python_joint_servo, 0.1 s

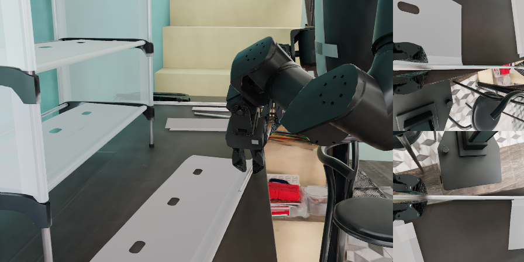R joints 50 -28 -36 -120 23 -9 76, 166 -391 16, 16 35 -92, 98 -16 10, 9. L joints -17 37 -61 -129 -14 55 -55, 228 -38 14, -9 -56 -82, -99 16 0, 15. Camera 246 951 377, 11 -96 -26, -99 -12 1
right.servo_j([0.877, -0.490, -0.631, -2.094, 0.403, -0.164, 1.335])
right.gripper.move(0.009)
left.servo_j([-0.304, 0.641, -1.068, -2.257, -0.245, 0.969, -0.952])
left.gripper.move(0.015)

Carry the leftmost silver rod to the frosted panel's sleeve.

right.servo_j([0.876, -0.477, -0.604, -2.137, 0.424, -0.129, 1.336])
right.gripper.move(0.000)
left.gripper.move(0.000)
